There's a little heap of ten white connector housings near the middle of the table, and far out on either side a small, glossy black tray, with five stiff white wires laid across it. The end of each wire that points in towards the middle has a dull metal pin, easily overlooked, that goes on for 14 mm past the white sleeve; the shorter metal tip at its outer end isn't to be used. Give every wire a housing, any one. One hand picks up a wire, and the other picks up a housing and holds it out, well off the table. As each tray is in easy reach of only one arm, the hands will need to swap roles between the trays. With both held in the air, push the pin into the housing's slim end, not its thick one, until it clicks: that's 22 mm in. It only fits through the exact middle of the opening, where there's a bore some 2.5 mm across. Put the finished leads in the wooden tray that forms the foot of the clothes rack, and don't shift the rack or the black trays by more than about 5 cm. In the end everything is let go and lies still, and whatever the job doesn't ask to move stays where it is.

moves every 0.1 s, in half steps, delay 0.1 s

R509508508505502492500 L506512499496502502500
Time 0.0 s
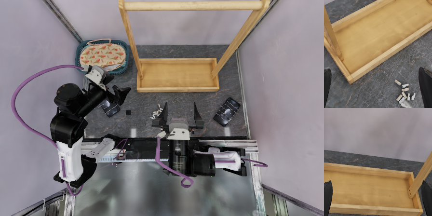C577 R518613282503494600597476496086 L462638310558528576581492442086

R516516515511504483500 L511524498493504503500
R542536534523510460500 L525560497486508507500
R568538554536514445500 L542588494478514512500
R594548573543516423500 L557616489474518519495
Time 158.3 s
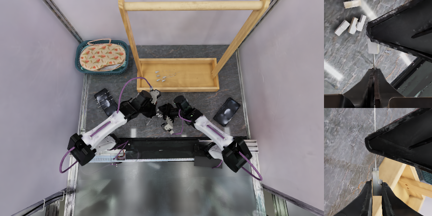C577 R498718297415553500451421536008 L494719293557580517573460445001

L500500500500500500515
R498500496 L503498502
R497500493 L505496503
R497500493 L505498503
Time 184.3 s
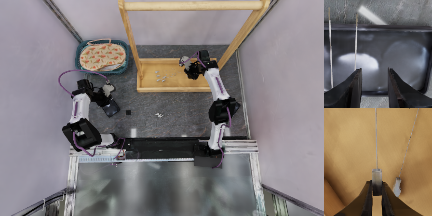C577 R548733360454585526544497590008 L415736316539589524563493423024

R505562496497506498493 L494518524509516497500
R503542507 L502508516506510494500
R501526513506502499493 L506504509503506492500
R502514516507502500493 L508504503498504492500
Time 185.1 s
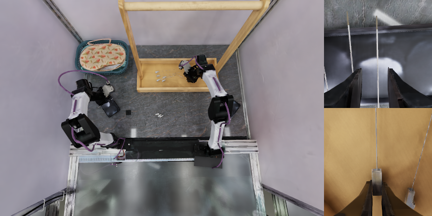C577 R550745359456587523549502587008 L411740321539588526555501416024

R502502504 L506500499497500493500
R502504501 L504496498
L502494501
L499494502
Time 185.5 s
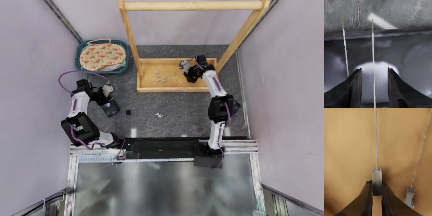C577 R550746359456587523549502587008 L412741320542587525555498416024

L499496502
R502496501
hold
R500496500
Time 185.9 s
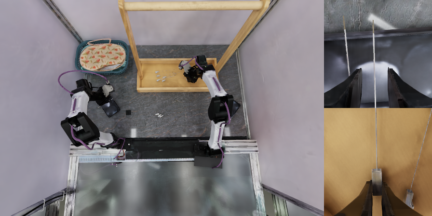C577 R550746359456587524550501587008 L412740321543587525555498416024

hold
R500496500500500500514
R500496500500500500513
R500496500500500500511
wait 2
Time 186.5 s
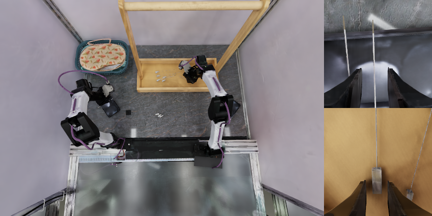C577 R550746359456587524550501587020 L412740321543587525555498416024

hold
R499482502503500499500
R501468503507500500500
R498430506513500502508
R497392508522502503508
R484358495518514505511
R474338481511526505506
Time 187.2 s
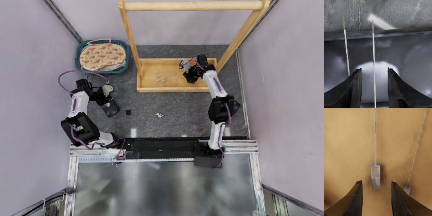C577 R550741359457586527550499586027 L412740321543587525555498416024

R451362447485550505505
R431394419462568504500
R416428391443590499500
R414448368432606494500
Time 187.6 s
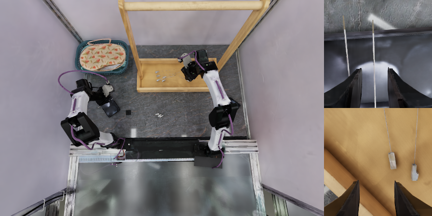C577 R542722354461586532567503574033 L412740321543587525555498416024

R415472359433620485500
R417494356436630477500
R417532356446634470496
R418556358456636462500
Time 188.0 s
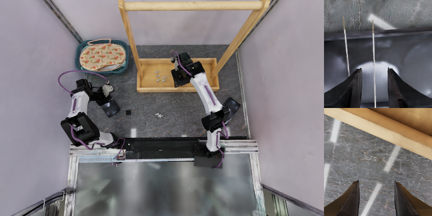C577 R526715335478595521594515531032 L412740321543587525555498416024

R418570366478634457493
R419578371493630452500
R422582378514624452494
R421576387533618452500
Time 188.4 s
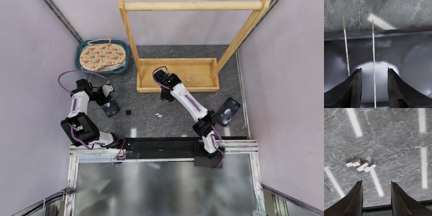C577 R509723312504599513597499475026 L412740321543587525555498416024

R433576401546604458495
R445578416554590464500
R470572447550566471500
R492566471542546475500
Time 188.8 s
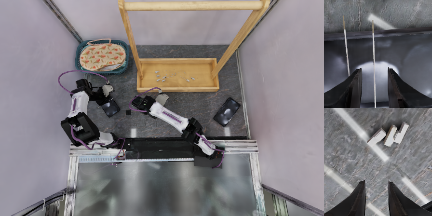C577 R494732295524595521580493440021 L412740321543587525555498416024

R515552495527530480500
R527540513518518483500
R527526517511510486500
R523518515509504487500
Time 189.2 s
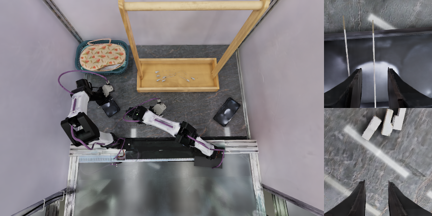C577 R490740289534590528567498426021 L412740321543587525555498416024

R523514512509502487500
R524514511506502487500
R522514510504500486500
R523514508504500486500
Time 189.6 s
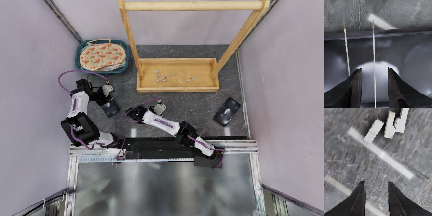C577 R490740290535589529566500424021 L412740321542587525555498416024

R522512507503500488500
R519508503502500489500
R516502501500500493500
R510500499
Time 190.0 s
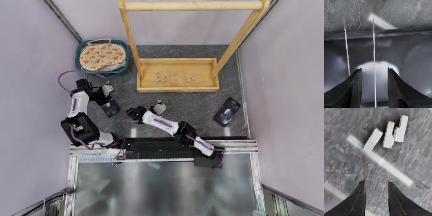C577 R491742291538587531566499424021 L412740321542587525555498416024

R507500497
R504500498
hold
hold
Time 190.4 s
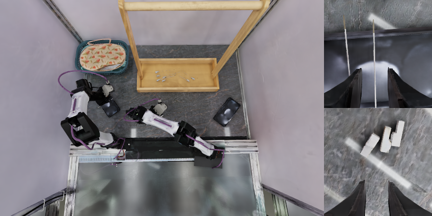C577 R493742291539586531565497424021 L412740321542587525555498416024

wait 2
R501504498 L500504500
R503508499 L500506500
R506514502502504501500 L502514501
R504514505504506505500 L504522501
R500512507505506508500 L507524497
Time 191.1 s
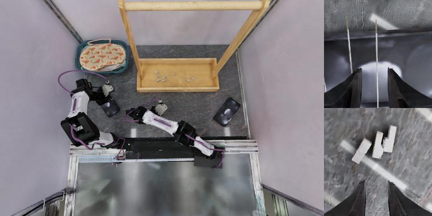C577 R495744290543585530565494424021 L412740321542587526555499416024

R493506510507506512500 L507528493
R485494512507504514500 L506528487494500498500
R481486511507502514500 L507526485492500497500
R479478510507502514500 L508524484492500497500
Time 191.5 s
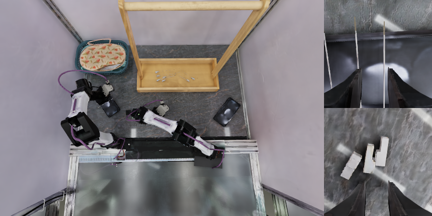C577 R497748290545585528563492423021 L411741323541587529555502416024

R480476509507500514500 L508524484491500496500
R480476509507500512500 L509524482491500496500
R483476508507500512500 L509524482491500496500
R483474508507500512500 L510522485492500497500
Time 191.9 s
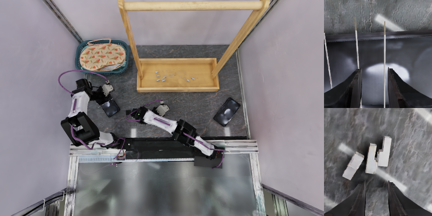C577 R497749290544585529563493423021 L411741323541587529555502416024

R484474506505500510500 L507514490
R490480505505500508500 L504504498
R493490503
hold
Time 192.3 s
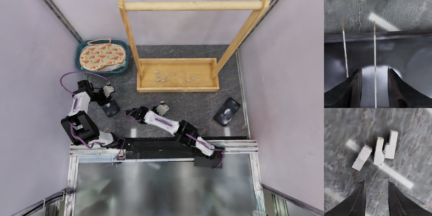C577 R495745291540586531563498422021 L412744321542587526555498417024

R497504501
hold
hold
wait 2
R500504500
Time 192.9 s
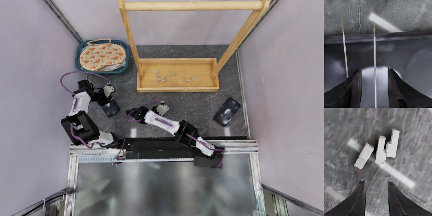C577 R495745291539587531563499422021 L412744321542587526555498417024

R501506498
R503506499
R503506499
R503508499 L500502500
R501512498 L500506500
R501514498 L500510500
R503518499 L500514500
R504522498 L501516498
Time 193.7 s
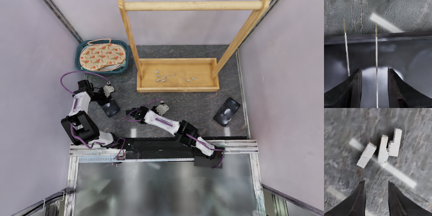C577 R494745292539587532563500422021 L412744321541587526555499417024

R507526497 L502518497
R511526498 L502518497
R518526498496500495500 L501518496
R523524501497500493500 L501514496
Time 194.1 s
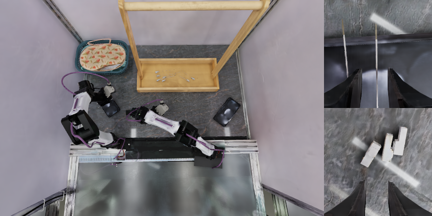C577 R494745292537587532563502422021 L412746321541587526555499416024

R527520503496500495500 L501510496
R527514506 L499508497
R528508509 L499506497
R526502507 L501506496
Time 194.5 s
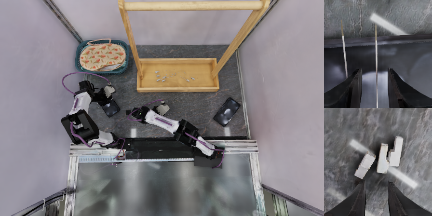C577 R496748292539587531562500422021 L412746321541587526555499416024

R523494508 L501506496
R524496506 L501504496
R526496507
R524498506
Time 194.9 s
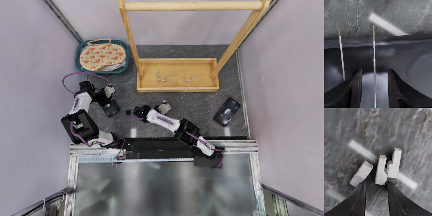C577 R498749294539587531562500422021 L412747321542587526555498416024

R521498504
R518498502
R516498501
R514498500
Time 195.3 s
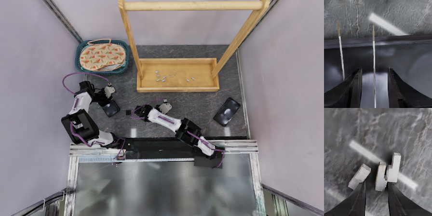C577 R499749294539587531562500422021 L412747321542587526555498416024

R514498500
R514498500
R513498499
R510498499
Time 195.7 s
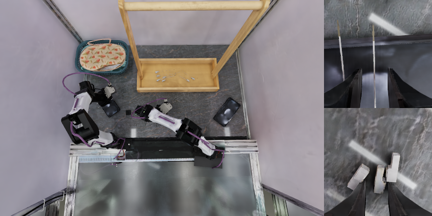C577 R500749295539587531562500422021 L412747321542587526555498416024

R504498498
hold
hold
hold
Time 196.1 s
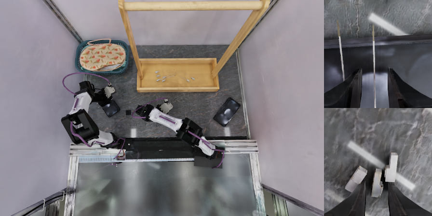C577 R501749295539587531563499422021 L412747321542587526555498416024

R499498497500500500479 L500500500500500500476
R499498497500500500479 L500500500500500500476
R499498497500500500488 L500500500500500500486
R498498499500500500492
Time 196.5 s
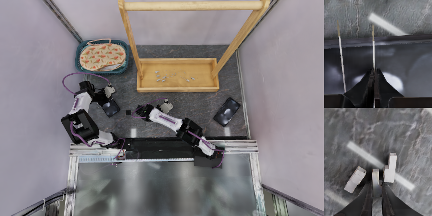C577 R501749295540587531563499422008 L413747321542587526555498416000

R498498499500500500492
R498498499500500500492
R496488499502500504492 L499496502
R494480501504500505492 L499490504504500501500
R492456505502496511492 L498478506508500503500
R488438507502492516492 L496466509514500504500
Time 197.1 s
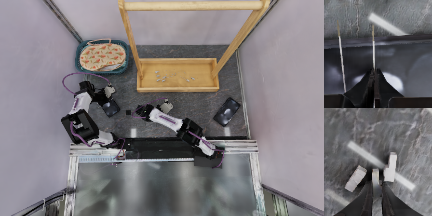C577 R501748295539587531563500422008 L413747321542587526555498416000

R489428510491474518492 L500448512519500508500
R490430508481456519492 L501430513523498508500
R495448508465428518492 L516422508523494508500
R493464507457406518492 L526424500520490506500
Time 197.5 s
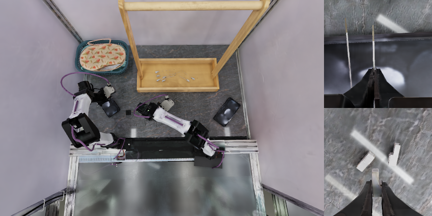C577 R500738296531589534569503428008 L412743321540587530555503417000

R489476502457384518492 L551436483510486499500
R484482499463370521492 L565446473503482495500
R482484495472360525492 L581456460495478490500
R478480497482356531492 L590464449488474485500
